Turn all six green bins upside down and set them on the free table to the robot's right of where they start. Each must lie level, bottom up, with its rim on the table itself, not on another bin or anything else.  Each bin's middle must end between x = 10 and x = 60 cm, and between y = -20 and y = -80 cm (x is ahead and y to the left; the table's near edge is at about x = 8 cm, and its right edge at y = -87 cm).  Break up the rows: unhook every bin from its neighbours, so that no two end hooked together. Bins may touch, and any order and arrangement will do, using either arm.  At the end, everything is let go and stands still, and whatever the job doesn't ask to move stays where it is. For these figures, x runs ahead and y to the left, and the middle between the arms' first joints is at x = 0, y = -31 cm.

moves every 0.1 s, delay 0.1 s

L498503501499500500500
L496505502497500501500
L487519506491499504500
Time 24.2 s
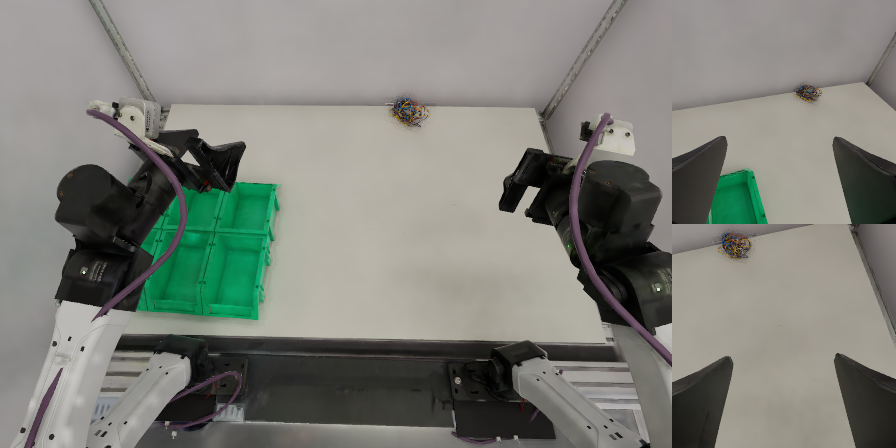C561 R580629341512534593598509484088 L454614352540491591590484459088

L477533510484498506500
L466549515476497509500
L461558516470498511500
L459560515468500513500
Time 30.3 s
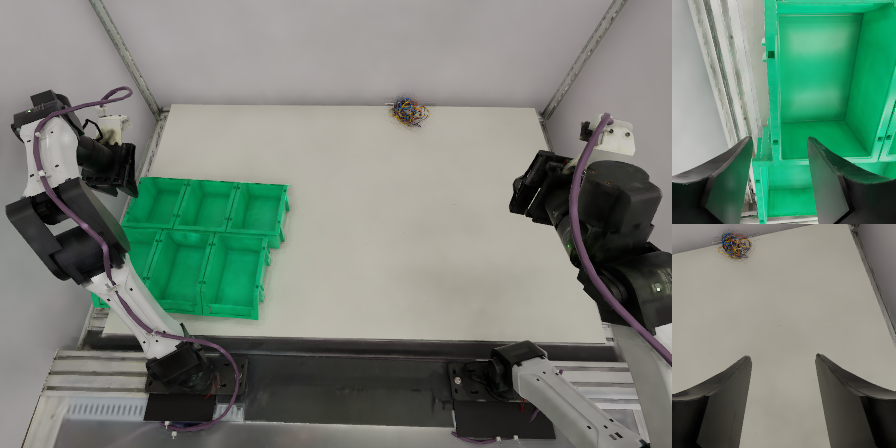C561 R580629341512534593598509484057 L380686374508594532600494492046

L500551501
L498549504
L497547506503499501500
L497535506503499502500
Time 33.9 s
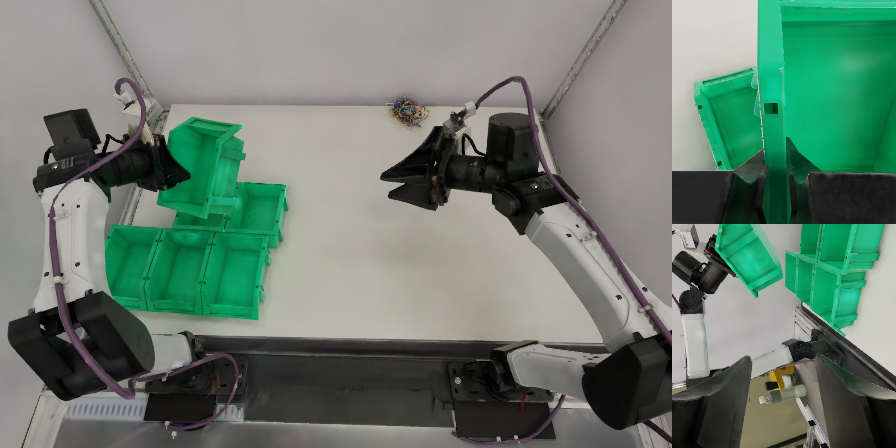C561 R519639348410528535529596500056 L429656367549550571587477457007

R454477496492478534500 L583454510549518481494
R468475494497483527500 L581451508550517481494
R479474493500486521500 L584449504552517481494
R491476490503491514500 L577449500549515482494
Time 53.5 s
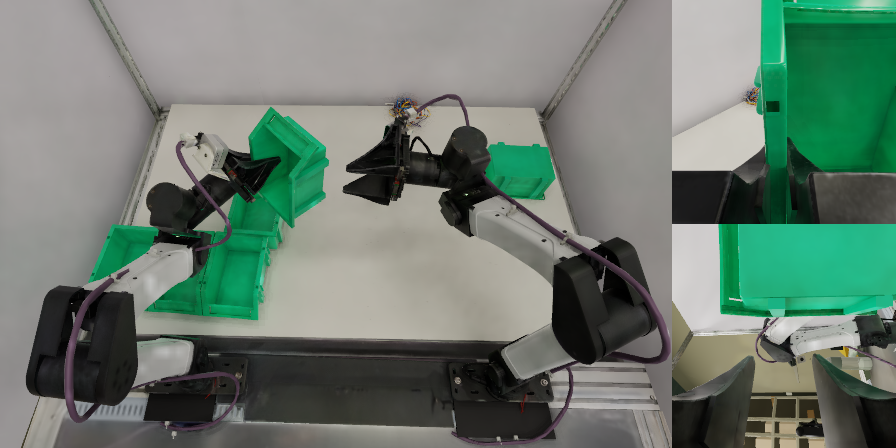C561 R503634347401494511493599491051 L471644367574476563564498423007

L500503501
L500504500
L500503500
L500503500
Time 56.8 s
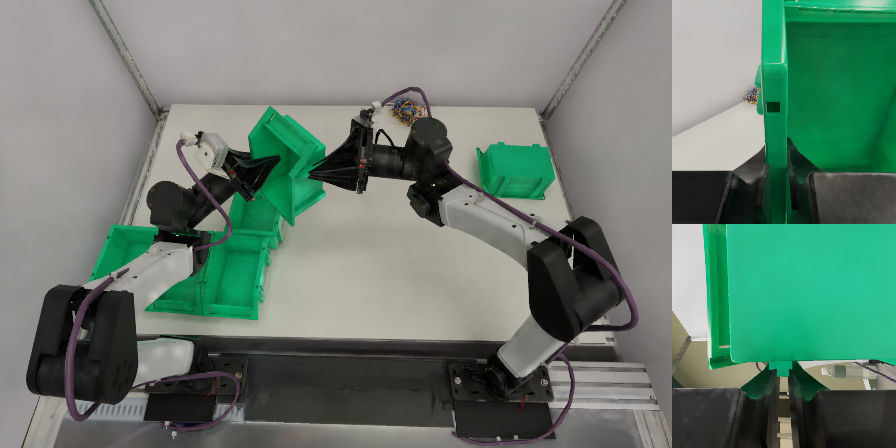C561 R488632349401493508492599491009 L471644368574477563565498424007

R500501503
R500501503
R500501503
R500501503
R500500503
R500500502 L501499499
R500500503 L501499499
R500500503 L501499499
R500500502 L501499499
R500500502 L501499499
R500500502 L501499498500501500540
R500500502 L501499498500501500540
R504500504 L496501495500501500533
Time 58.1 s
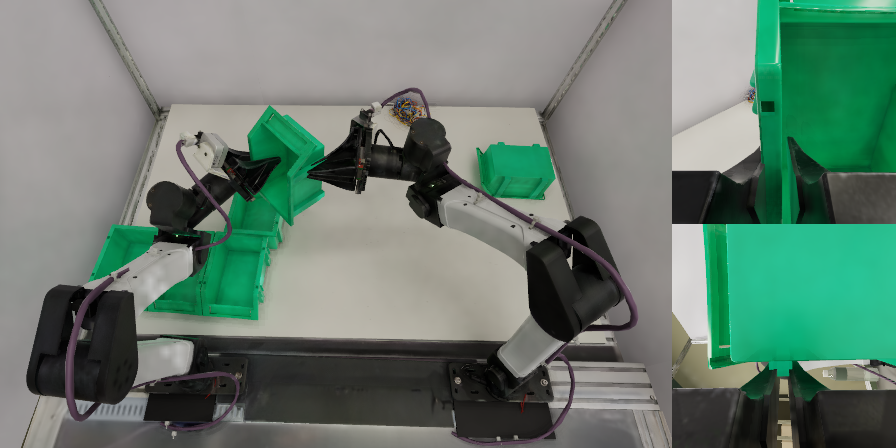C561 R487633351401493512492599490009 L471644367574477563564499423028

R507497495502495500492 L489504494
R515497501503494501492 L475508483
R523498508504494501492 L463511472
R528500513505496498492 L460512470498499500500
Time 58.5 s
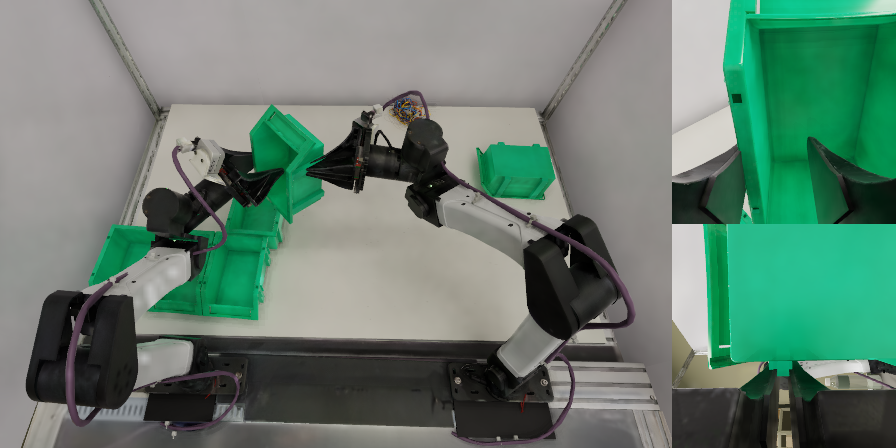C561 R487634352401495514493599488009 L470645365575476562563499422046

R528499509507495496492 L465511472498499501500
R528503503512495487492 L477513486490497503500
R530510500515495479492 L482519499483494506500
R539521503517497469492 L484528511471489510500
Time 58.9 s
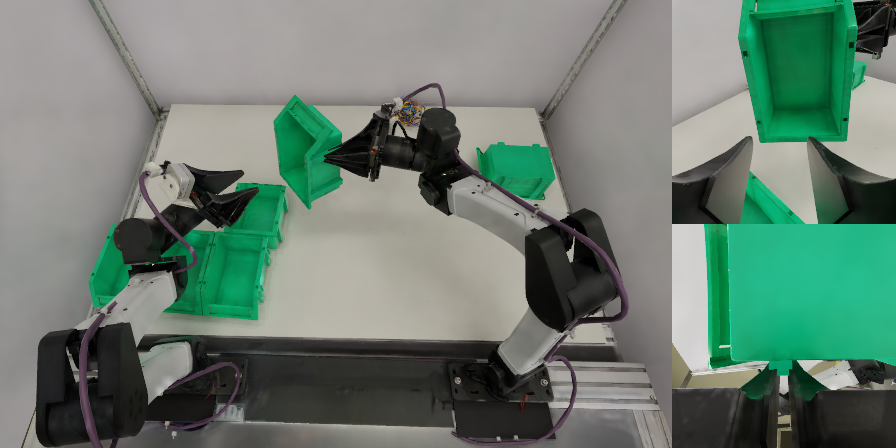C561 R495640364403503524500599488009 L459647355575478562564501423046

R547527505518499463492 L479537521462483514500
R551530506519500460492 L474545527455478517500
R552533505518501458492 L471555527449475520500
R551536506517502457492 L470563523445473524500
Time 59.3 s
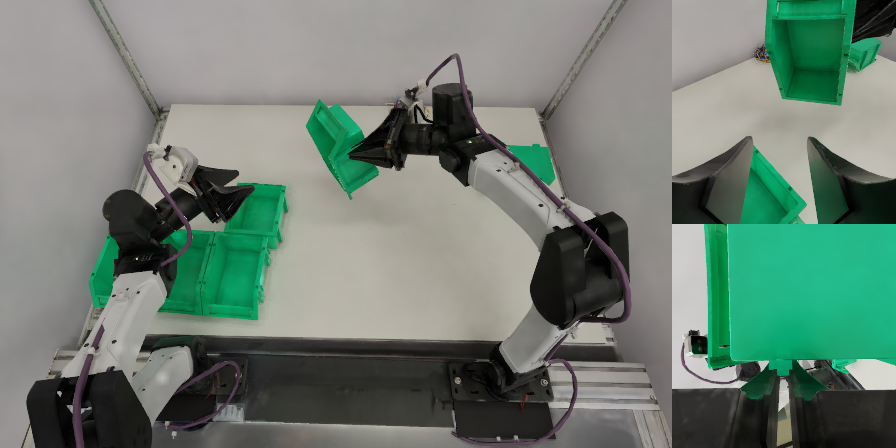C561 R508650373413535536537593498009 L456649359571498571570492429046

R551538510516503457492 L468567519442473527500
R550537515516503458492 L466570514441472529500
R550536521516504458492 L463569507442473530500
R550535527517505459492 L462565500445475529500
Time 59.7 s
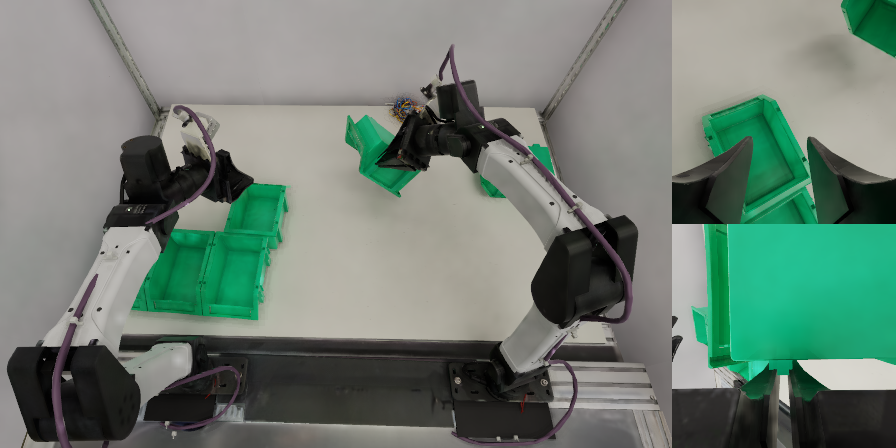C561 R521661378437561548571571503009 L453658367556535575583480448046

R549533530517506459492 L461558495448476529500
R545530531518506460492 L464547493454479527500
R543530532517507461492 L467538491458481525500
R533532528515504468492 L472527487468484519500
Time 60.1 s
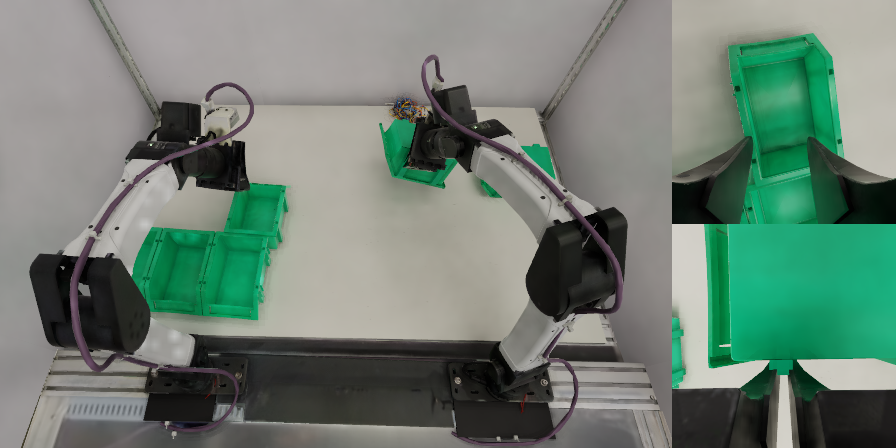C561 R540675387479575563596527499009 L446676373526580553596484477046

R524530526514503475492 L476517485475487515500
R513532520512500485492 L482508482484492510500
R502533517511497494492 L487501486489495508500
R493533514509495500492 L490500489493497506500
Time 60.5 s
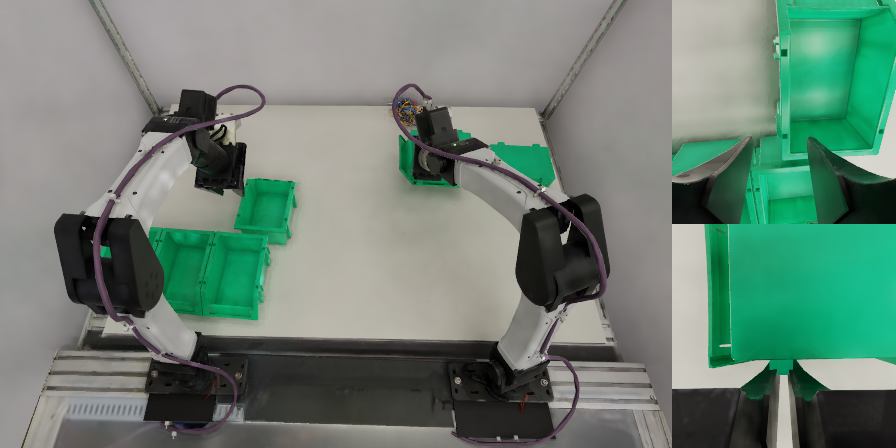C561 R551689391507573568600497493009 L441681372512592538599491489046

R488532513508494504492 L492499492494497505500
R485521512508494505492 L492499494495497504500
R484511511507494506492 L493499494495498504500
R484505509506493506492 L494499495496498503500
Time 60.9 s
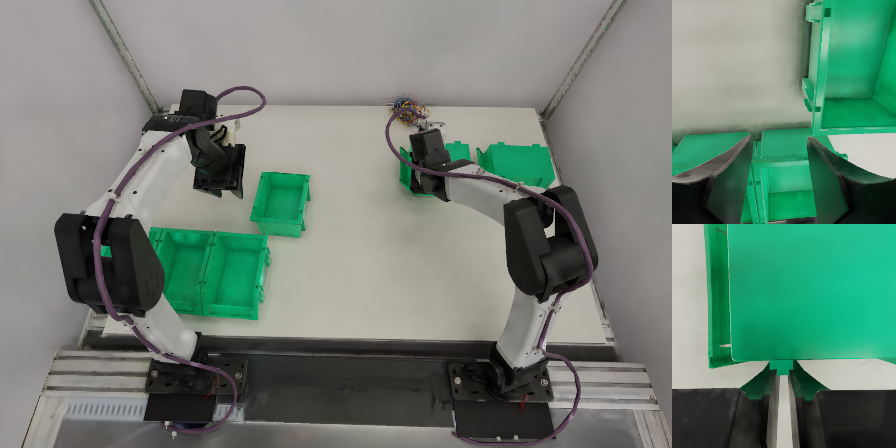C561 R553701392510571570599494492009 L441681371510593535599493491046

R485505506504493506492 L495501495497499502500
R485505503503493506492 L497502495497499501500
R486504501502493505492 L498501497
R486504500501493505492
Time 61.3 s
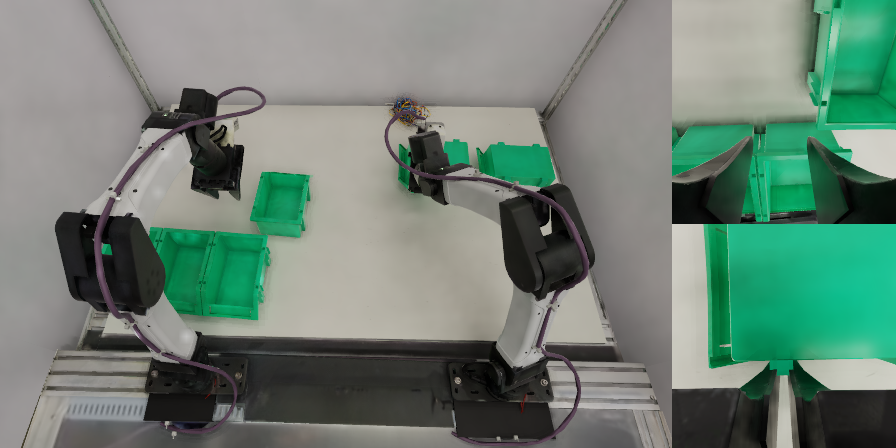C561 R552702394510568572599495491009 L439681370508594532600495492046

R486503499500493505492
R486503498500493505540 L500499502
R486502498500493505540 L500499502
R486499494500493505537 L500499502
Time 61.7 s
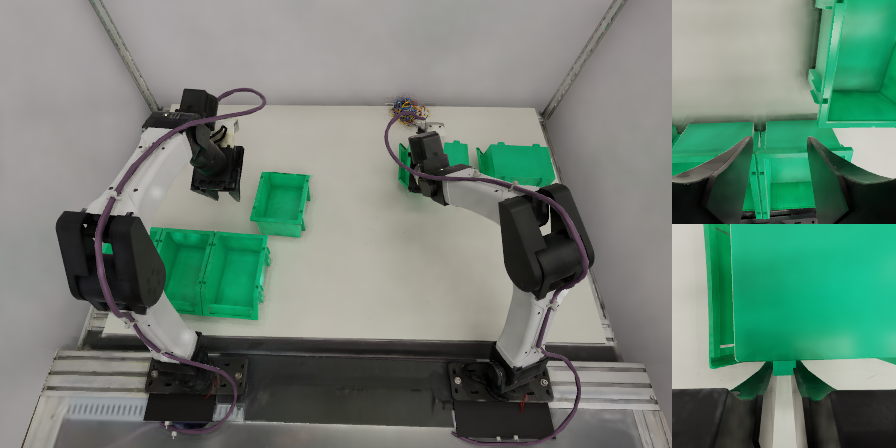C561 R552702395510568573599495491030 L439681369507595531600495492046

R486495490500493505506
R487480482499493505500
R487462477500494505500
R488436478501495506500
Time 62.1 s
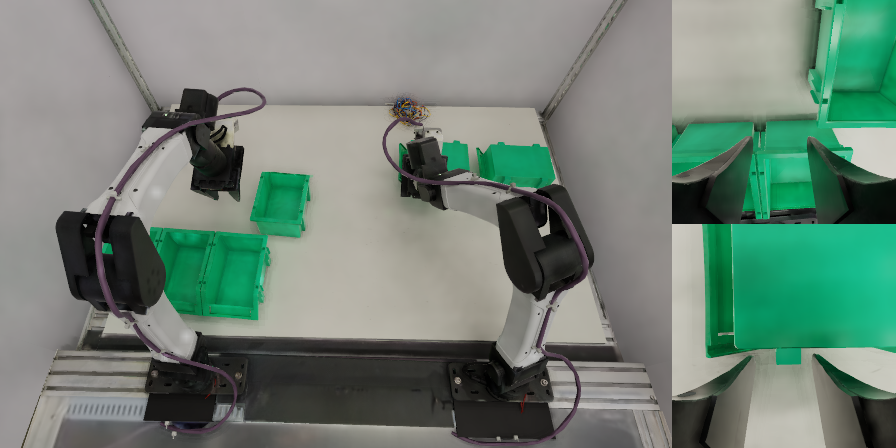C561 R551704392509569572600494493051 L439681369507595532600495492046

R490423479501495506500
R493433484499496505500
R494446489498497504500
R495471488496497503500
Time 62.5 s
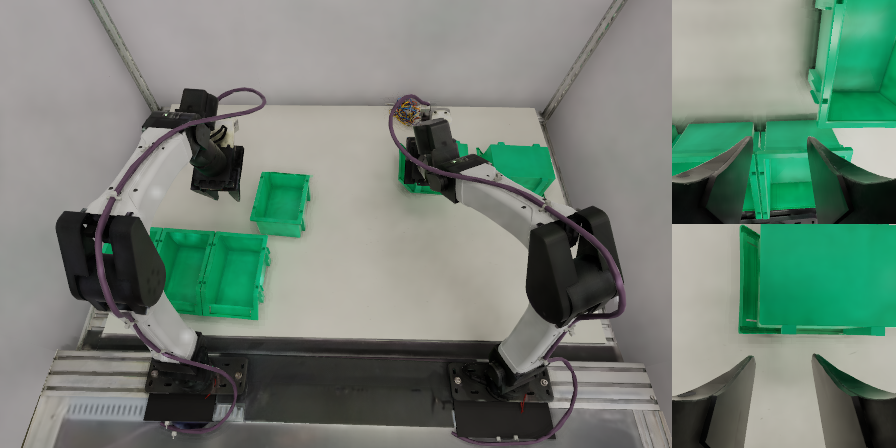C561 R550683389506565576600497495051 L439681369507595532600495492046

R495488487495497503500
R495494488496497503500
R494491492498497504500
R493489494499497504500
